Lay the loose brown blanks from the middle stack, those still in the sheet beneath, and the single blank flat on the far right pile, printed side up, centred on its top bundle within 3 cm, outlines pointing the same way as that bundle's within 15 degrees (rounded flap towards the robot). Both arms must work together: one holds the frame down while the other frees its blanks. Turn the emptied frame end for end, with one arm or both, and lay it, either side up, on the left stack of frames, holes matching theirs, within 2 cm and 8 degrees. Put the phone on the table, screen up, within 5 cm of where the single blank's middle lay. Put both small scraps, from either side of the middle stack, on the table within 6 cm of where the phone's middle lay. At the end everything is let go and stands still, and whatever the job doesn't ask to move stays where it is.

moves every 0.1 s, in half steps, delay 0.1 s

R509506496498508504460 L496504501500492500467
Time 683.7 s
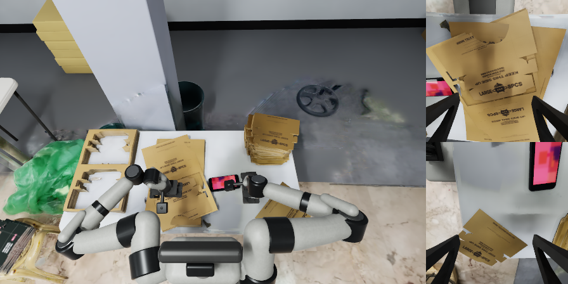C557 R538760350499600502497498600089e594673296 L450762348504600497400504499089e389704289

R518512491496514508460 L494508499500482500467
R524518489496518511465 L495512496497478500480
R522518489496516511486 L495516494497482500500e490458497
R523516488496516511500e501478484 L493514498497482500500e491450502
R524516489497518510500e498474484 L487508502497482502500
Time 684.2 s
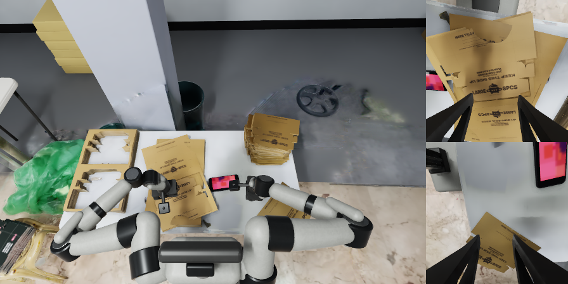C557 R541763347491600498509503600039e596672292 L449764348505600497401504485055e387701288

R532514496498520507500 L489506506497480500500
R526512498498516507500 L494510502496482498500
R526514495496516508500 L494512499494482499500
R528516491496518511500 L495512496493480498500e498478501
R530518490496520511500 L492514496493478498500e498472501
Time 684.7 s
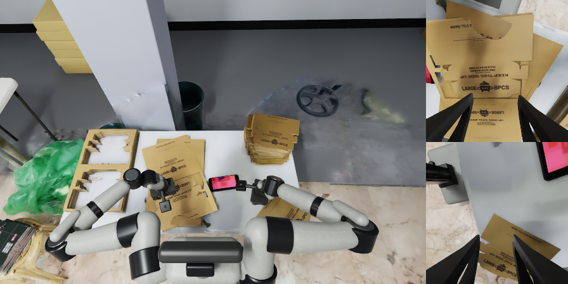C557 R546766344482598496523508597039e596669288 L447766349504600496405503470055e387696287

R530518493496518508500 L490510503496480501500
R528516494496518508500 L489508508497480500500
R527516493496518508500 L490510503496480498500
R531516492496518508500 L490512500494478499500
R530516493496518508500 L492514499494478499500
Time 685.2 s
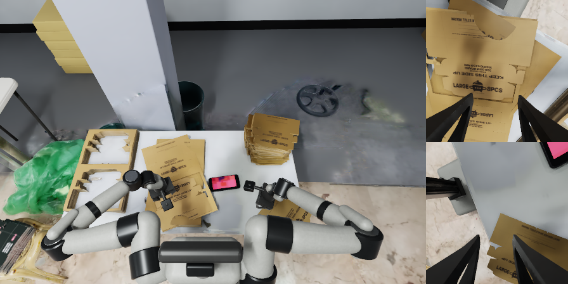C557 R551770341472596494536516592039e597667285 L445768350505600494411502455055e386691287

R528516494499518508500 L492514496494480499500e501482502
R528516494497518510500 L494516495493480498500e501480502
R530518490494520509500 L488508507497478500500
R530518490496518508500 L486504515500478500500
R527516493496516508500 L490510503497480500500
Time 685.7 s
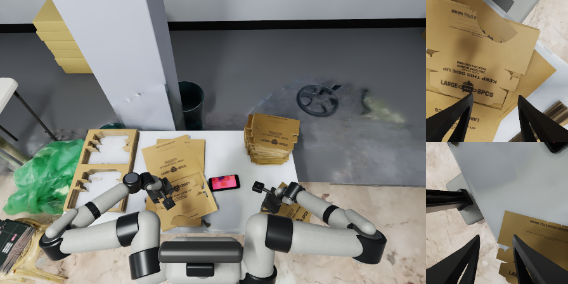C557 R556774338464593495547523586039e597667282 L443771349507599490419500441055e386689287

R528516491496518508500 L493512500497478500500
R530518490494520509500 L492514499497478500500
R527518490496518508500 L495514496496480498500
R529518489496516508500 L496514495496478498500
R528516487494518509500 L495514496496478498500e501488502
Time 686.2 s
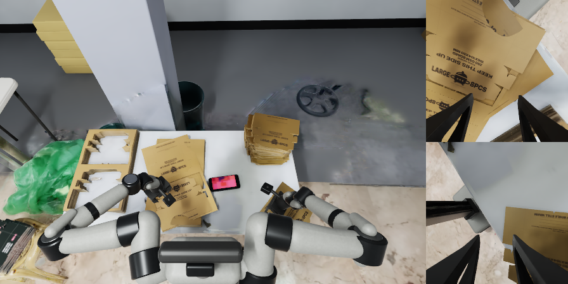C557 R561777336454589498557531576039e597667281 L440773351507599492431499427055e386687287

R529518486494520509500 L495512496496478498500e502486503
R526518485494516509500 L490506510500480500500
R525518487494516509500 L490502517503478500500
R526518485493518510500 L495510504499478498500
R525518484493518510500 L496512501497478500500
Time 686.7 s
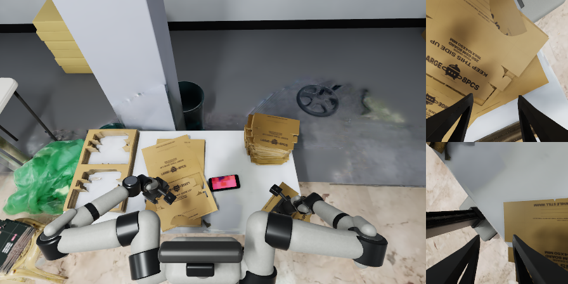C557 R567781334447585502564539566039e598667280 L438775351509599492445498416055e387686287

R525518484494516509500 L498514497497478500500
R525518484494516509500 L498516497497478500500
R527520483493518510500 L499516496497478500500
R527520483493518510500 L500514497497478500500e504498505
R525518484494518509500 L502512496499480498500e505496506
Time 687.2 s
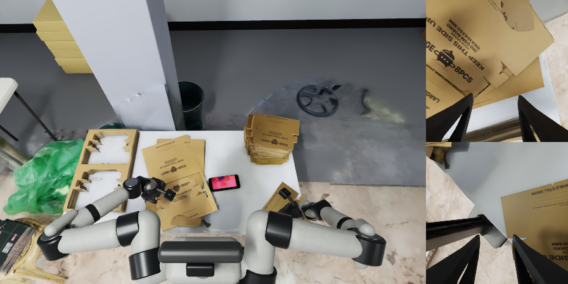C557 R572784332440580506569547555039e598669281 L434778352508599492460496408055e387686287

R522518483494518509500 L497502512503484500500
R524518482493516510500 L493498518504486502500
R526520481493516510500 L500508503500486500500
R522518486494516509500 L501508502500488500500
R518518487496516511500 L503508500499488498500
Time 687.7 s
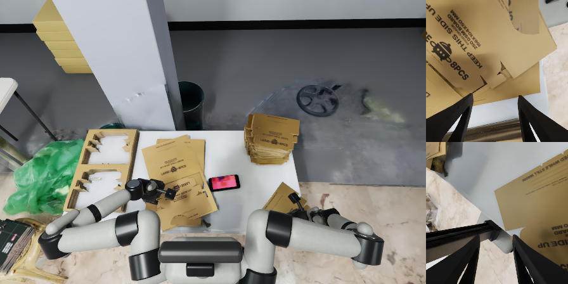C557 R578788328435575512572556541039e599672281 L433780352507600493473495404055e387686288

R518518487496518511500 L502508499499488498500e506496508
R522520486493518510500 L502508499498488501500e506496508
R520518487496516511500 L499502508501488502500
R519520486496516511500 L498500517504484502500
R520520490496516511500 L495510504501480504500
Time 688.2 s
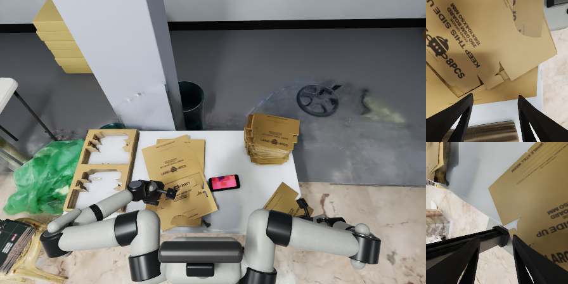C557 R583792324430569519571565527039e599676282 L433781351507600493483494402055e388686289

R522520489496516511500 L496512501501478504500
R520516493496516511500 L498512501500480503500
R520518490494516509500 L502516496501482502500
R521518492496516511500 L502516496501482502500e507504510
R522518489496516511500 L502516493501480502500e506502511
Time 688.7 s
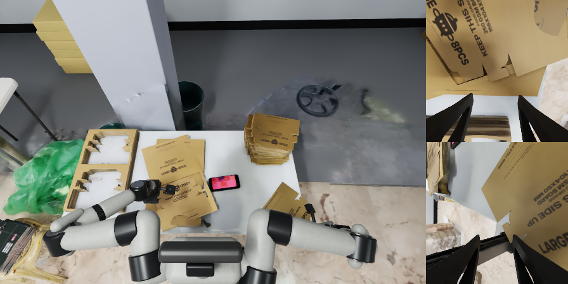C557 R588795322427563527568572514039e600681283 L430784352503600496500496400055e388689290

R520518490494516509500 L498508507505482504500
R520518490494516509500 L494502515508484504500
R520518490496518511500 L498510501503484500500
R520520487494518512500 L500512500503484500500
R518520487493516510500 L500514500503486500500
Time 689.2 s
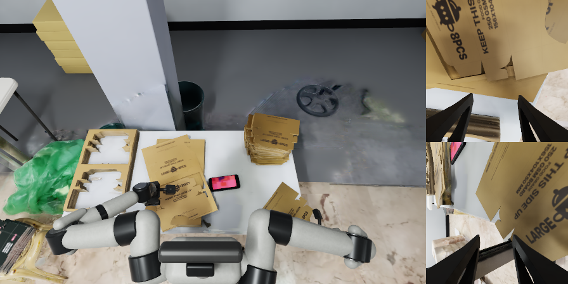C557 R593798320427558535563577503039e600686283 L429785352500600499513499401055e389690291

R519518488494516509500 L500514497502486499500
R520518490496516511500 L499514498499486498500e506504511
R522520486494518512500 L498516497497486500500e507504512
R518520487494516512500 L497510502500486500500
R508514491496510508500 L500504507503492500500
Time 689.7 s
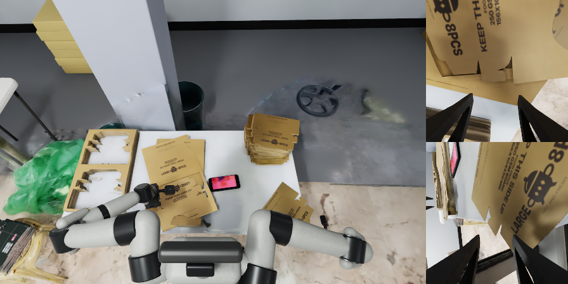C557 R599803317427553544554583489039e600694283 L428789351500600500525500403055e390692292

R508512494496510505500 L498512501500490500500
R512510496498512507500 L497520500500488500500
R517512492496512508500 L496524498497488500500
R513514490496510508500 L498522494497488500500
R510512493498510507500 L499518498499488498500
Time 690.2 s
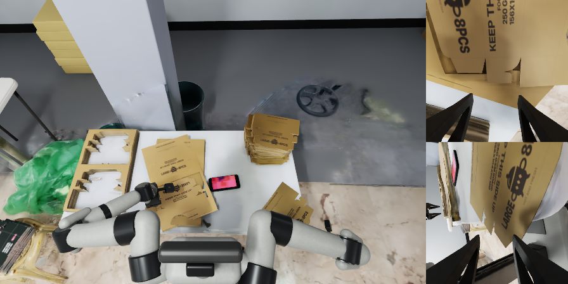C557 R603805315428550548548586482039e599699283 L427791353499600501533501405055e390694293

R508510494496510505500 L500518497499490498500
R506510495496508505500 L499516496497492500500
R508508497498506504500 L502514496
R508508497498506504500 L502514499
R508508494498508504500 L500514497
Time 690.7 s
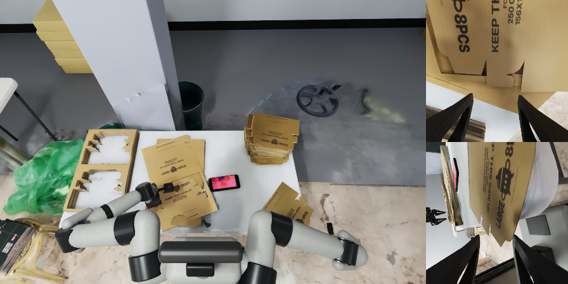C557 R605807314430548552543587478039e598703283 L427794353500600501538501407055e391697293

R506508495498508504500 L500514497
R505508494498506504500 L502514499
R506508495498506504500 L502514499
R506508495498506504500 L504514499
R506508495498506504500 L503512500
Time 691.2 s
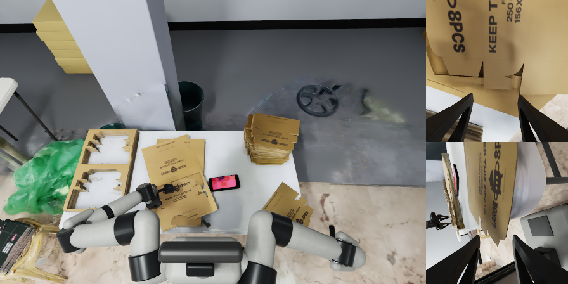C557 R607808313431547555540588474039e598706283 L426796352500600500539500408055e391699293

R506508495498506504500 L503512500
R505508494498506504500 L501512502
R504508492496506505500 L502514503
R504508492496506505500 L504512502
R504506495 L503508500
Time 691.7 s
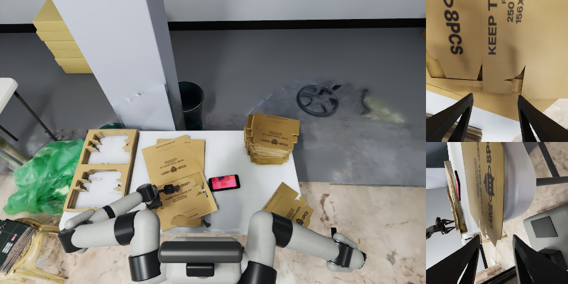C557 R608809313433545558535589471039e597709283 L427798352500600500539500408055e391700293

R499504496 L503506500
R498504497 L501506502
R499504498 L501504502
L501504502
hold
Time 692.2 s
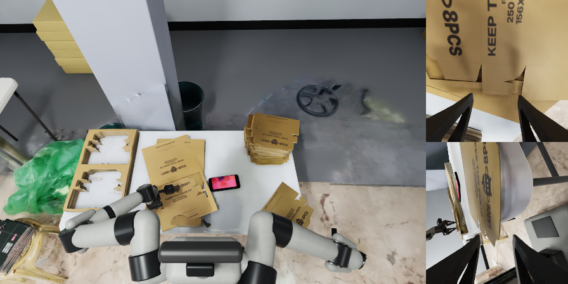C557 R609810313433545559534589470039e596710283 L427799352500600500539500408055e392701293

hold
hold
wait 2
R489502506 L500504500
R481504512 L501508502
R481504514 L500506500
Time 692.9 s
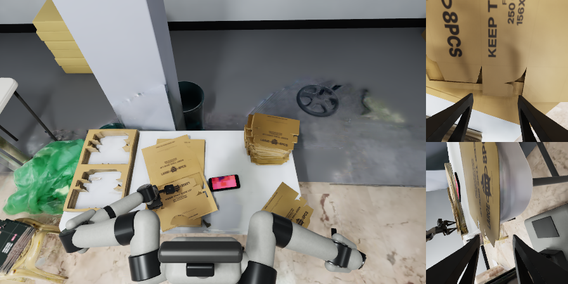C557 R608810313433545559533589470039e596710283 L427799352500600500539500408055e392701293

R485502514502498499500 L502506499
R484502519 L500508500
R484502515 L501506502
R484502515500498497500 L503508500
R482504516 L502510499
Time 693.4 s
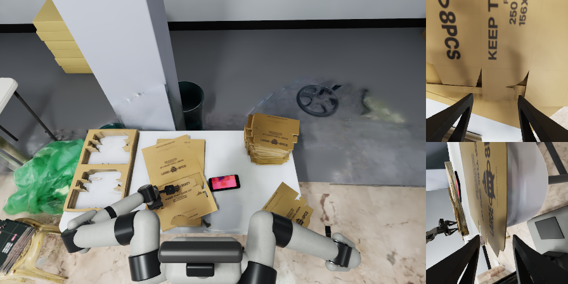C557 R603812316432544558533590470039e596709283 L427801353500600500539500408055e392703294

R485502516 L500510497
R494494509504498502461 L500510497
R501490502504498502461 L500512500
R500488500504500505476 L500510500500500500488
R501490502504500505493 L500504500500500500488
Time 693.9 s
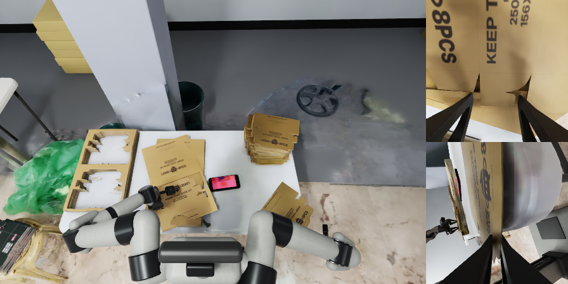C557 R600811317431543558532590472008e597709283 L427804353500600500539500408053e393704294

R503490500504500502494 L500502500500500500476
R504492499504500502494 L500502497500500500484
R500484497504500505495 L500502497500500500488
R502476496504500505495 L500502497500500500489
R505470496505500504496 L500502497500500500489
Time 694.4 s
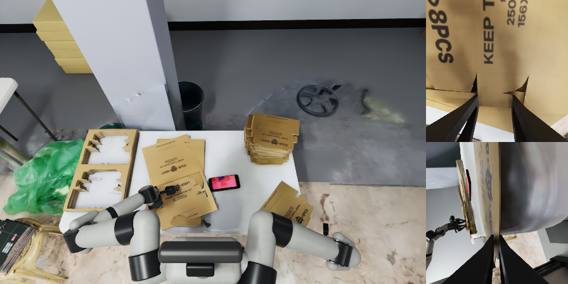C557 R600807319429536560527593477005e597708283 L427804353500600500539500408039e393704294

R505472496504500505496
R504462495505500506497 L500472497
R501450494507500510498e513466488 L500442497
R502442496510500510499 L499422498
R504442495510500510499 L496416501
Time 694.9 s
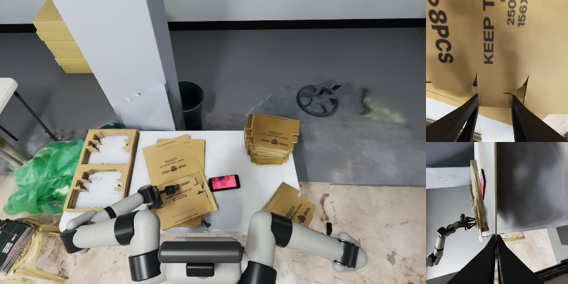C557 R600797318426527562520596482001e599703282 L427798353500600501538501408039e392701293

R503464498506500505500 L496448495
R500488497 L496480495
L500496493
L500498490
L500498490
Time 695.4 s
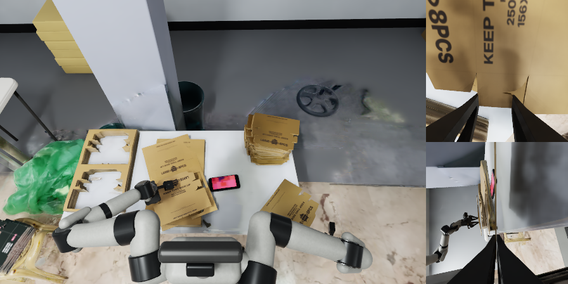C557 R600792318426522563517597485001e600699281 L427789354499600503538503407039e390695293

L500498490
L501498492
L501498494
L503500498
hold
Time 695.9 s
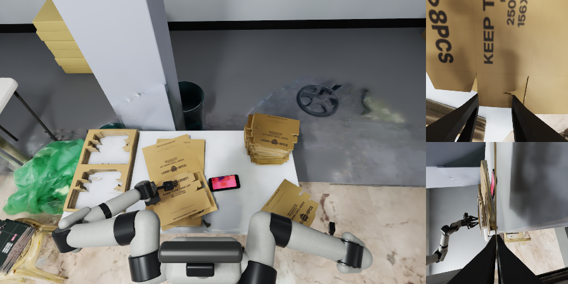C557 R600791318426522563517597485001e600699281 L427789353500600501539501408039e390694293

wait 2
R490498507501502502500
R482496516504504502500
R477498519506504501500
R478498517506504501500
R481496514504504502500
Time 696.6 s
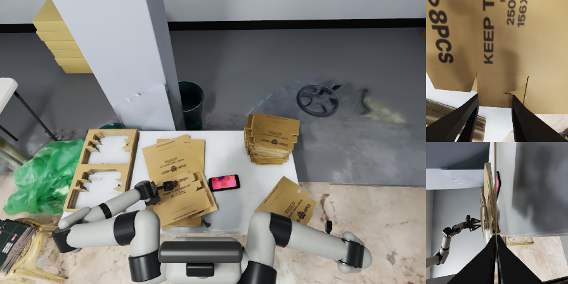C557 R596791321427519566515598488001e600698281 L427789353500600501539501408039e390694293

R481496514504504502500
R480496517506504501500
R479498518506504501500
R478498517506504501500 Le502488506
R481498514504504502500 Le502488506
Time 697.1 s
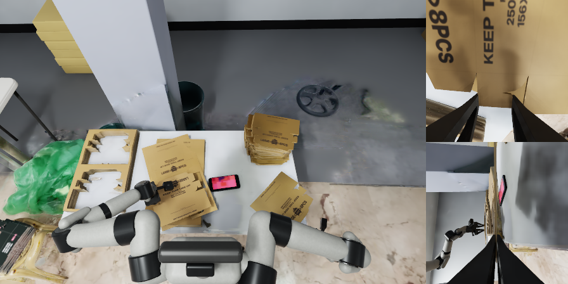C557 R591790325429514569513599493001e600696281 L427789352500600500539500408039e390694293

R481496514504504502500 L497496510
R479496518506506501500 L498494514
R476496518505506504500 L501500502
R478498517505504504500
R479500516506504501500
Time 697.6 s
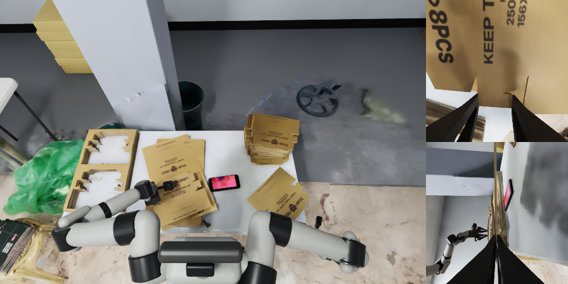C557 R586788329432509573510599497001e600696281 L427789353500600501539501408039e390693293

R478498517506504501500
R473498517505504504500
R474498519505504504500
R472498519505504504500
R473500517505504504500
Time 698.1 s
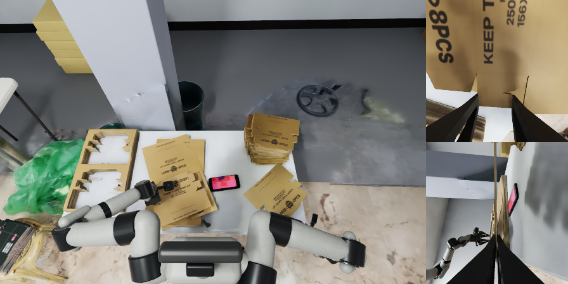C557 R581787333435505576509600502001e600696281 L427789353500600501539501408039e390693293

R475500516504504502500
R473498517504504502500
R472496519505504504500
R473498520505504504500e501512492 Le502490506
R475500516505504504500e503514490 Le502490506
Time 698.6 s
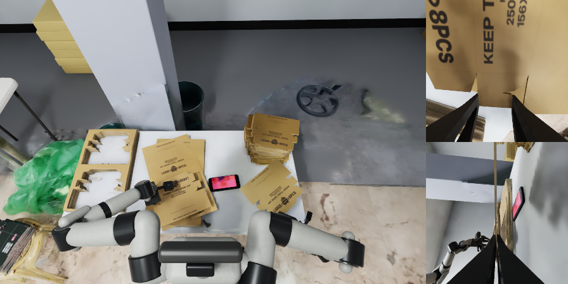C557 R576786337437501578508600505001e600696281 L427789353500600501539501408039e390693293

R476502511505504504500 L498496504
R480504507503506500500 L498498504
R476500515504506502500 L498502497
R470498517505504504500 L499502496
R475502513504504505500
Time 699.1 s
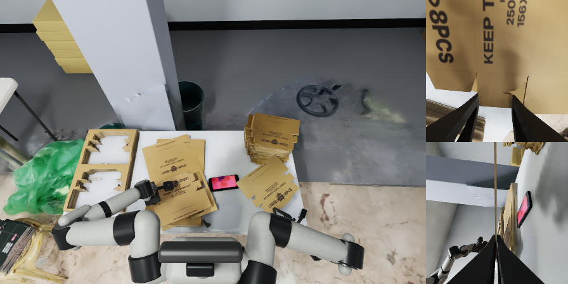C557 R569785342441495581506599511001e600699280 L427789353500600501539501408039e391692294

R475500516504504505500
R473498517505504504500
R470498517505504504500
R472498519505504504500
R475498516505504504500
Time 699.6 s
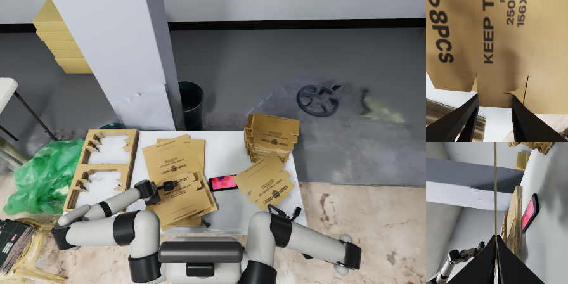C557 R564784346444490582504599515001e599701280 L427789353500600501539501408039e391691294

R476498518505504504500
R474498519505506504500
R471496521505506504500
R470496520505504504500
R478498517504504502500e499522488
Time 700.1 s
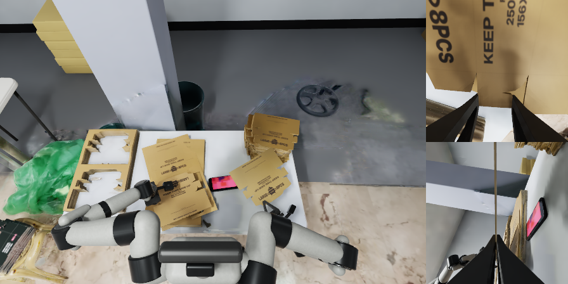C557 R559783349448485584503598519001e598704280 L427789353500600501539501408039e391691294

R480498517505504504500e498522487
R478500514505504504500
R477502512504504502500
R473500517504506502500
R480500513
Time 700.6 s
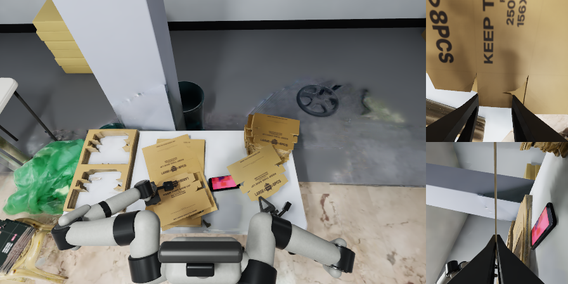C557 R554782354452481585502597523001e598709279 L427789353500600501539501408039e391691294

R481498514502504503500
R480498517504504502500
R474496522505504504500e492530486
R476496521505504504500e491532484
R478498517502506503500
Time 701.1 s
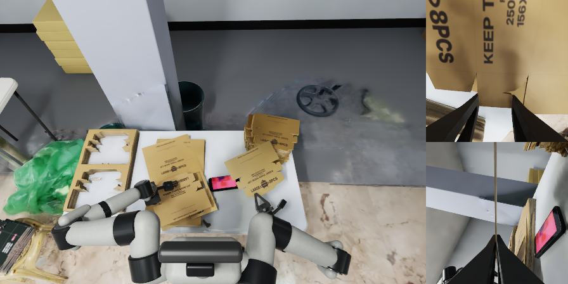C557 R549781359456476587501596527001e596714278 L427789353500600501539501408039e391691294

R476502515502506503500
R477498522504506505500
R482498519504504502500
R486496521503506500500e489530486 L508498507500508500490
R486494525504506502500e487534482 L516496511500516500490
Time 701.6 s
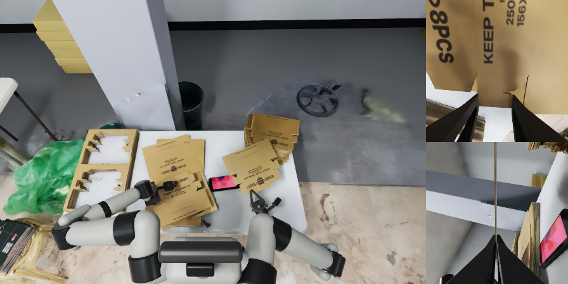C557 R545780364461474588501596529001e594719277 L427789353500600501538501408039e391691294

R479494523504506505500 L524494515500522500490
R481504512 L517494512500516500490
R485500516501506502500 L516494511500514500490
R487496522503508500500 L517496512498518501490
R485496526504508502500e478536487 L522494513497522500490
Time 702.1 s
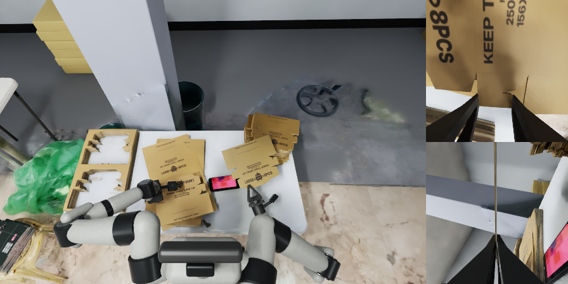C557 R542779369466472590500595530001e591725275 L431788355500600501525501403039e392691296

R489496518e482530483 L516494511500514500490
R493496518501504502500 L513494510500512500490
R486500518498504504500 L514498509498516501490
R486496525501508504500 L518496511500518500490
R489494528501508502500e476532491 L517494512500516500490
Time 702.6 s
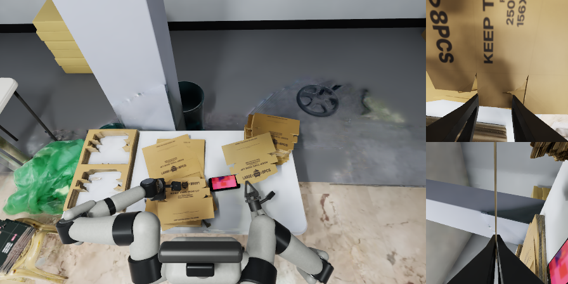C557 R540778373471470591501595531001e588730274 L435788358500600500512500401039e393691298

R493492530501508502500e477530489 L514494509498516501490
R499494528500508503500 L516496511498516501490
R493496528498508504500 L518496511500516500490
R494496529497508502500 L517496510500516500490
R499494523e480522493 L509496506498512501490
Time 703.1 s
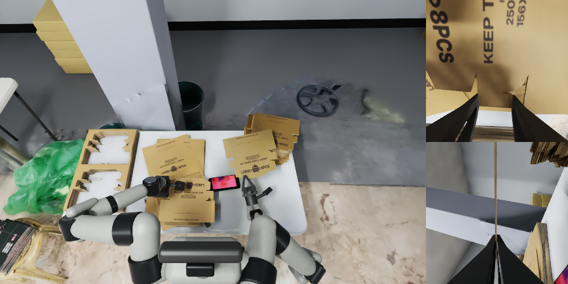C557 R538777381478470593501595530001e583736273 L440786361501600501497501400039e394691300

R504494522500506500500e480522490 L508496507500512503490
R504498522497508502500 L512496509500514503490
R499496526497508502500 L519496508498516501490
R504494529497508502500 L517496510500516500490
R504494522 L509496506500510500490
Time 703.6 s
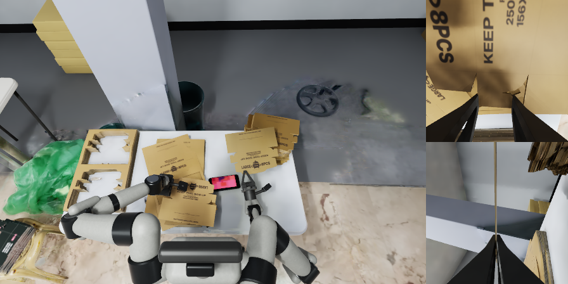C557 R538775387484472595502596528001e579740273 L443786363501600501485501401039e395691302

R508496521498506501500e482518496 L506498505498510501490
R513502525496508501500e478520494 L510498507497514502490
R513498528494510502500 L514496509500516503490
R509500526494508502500 L517494510501516502490
R511496522496506501500 L509496506498512501490
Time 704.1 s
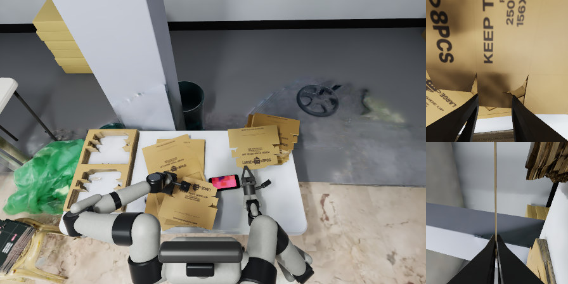C557 R540774392490475596501597525001e576742274 L446785365501600501476501403039e396692303

R515494524496506501500 L508498507498512501490
R522498526493508500500e484512502 L509498508500512503490
R524494529496510501500e481516502 L513496508500514503490
R519494526496508501500 L516494508498516501490
R510500520494506502500 L510496507498512501490
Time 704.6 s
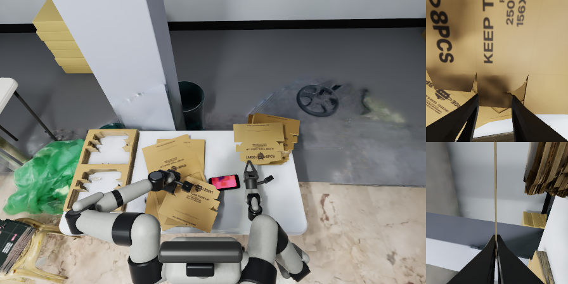C557 R544772399496480598502598520001e573744276 L450784367501600501464501407039e397692305

R514498522493506500500 L509496508500512503490
R522498526493508500500 L510496510500514503490
R523498528491508502500e482512506 L513496510501514502490
R523498528491508502500e479516506 L512496509500514503490
R518498521494506502500 L510496507500514503490
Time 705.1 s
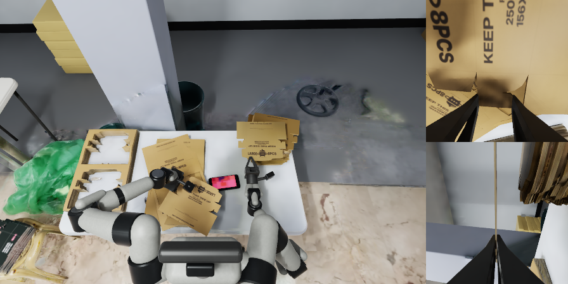C557 R548771405502486599502599514001e572745279 L453784368501600500454501411039e399692307

R513502520494506502500 L510496510500514503490
R518502524493508500500 L512496509500514503490
R523494528493508500500 L512496509500514503490
R526494528493508500500 L513494510501514502490
R525498524494508502500e481510512 L508496511500512503490
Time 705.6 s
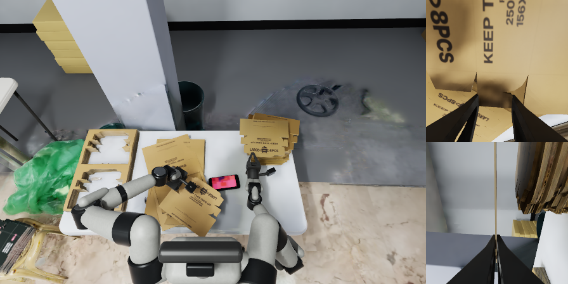C557 R550771409506492599501600508001e570746282 L456783370501600500444500417039e400693309

R524498522494508502500e477512509 L507496512500510503490
R517500520494508502500 L508494511501512502490
R513506518493506500500 L509494508501512502490
R517500520494506499500 L507496510500510503490
R517494520494506499500 L506496511500508503490
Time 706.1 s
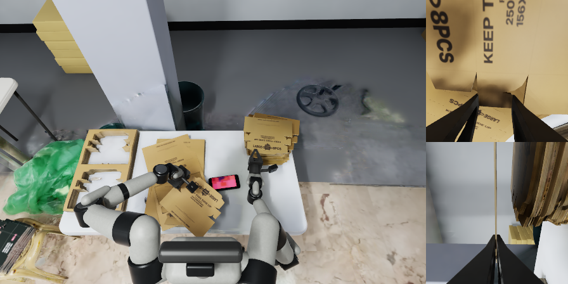C557 R554770415512498599500600502001e567747285 L459783371501600500435501424039e402694311

R518496517496506501500 L504496509500508503490
R518500514496506501500e484506509 L503496508501508504490
R514504509e484508505 L500496507502504503490
R510504507 L502496506501504502490
R506508508497502500500 L502498506500506503490
